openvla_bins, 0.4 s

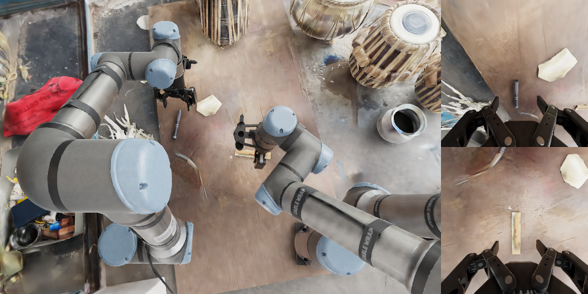R 129 12 933, -5 25 97, 10 -96 25, 88. L -162 -147 983, -2 57 82, 99 15 -7, 88. Camera 968, -3 -26 -97

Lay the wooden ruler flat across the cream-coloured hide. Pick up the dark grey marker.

127 129 131 128 128 129 137 128 130 131 128 128 128 139
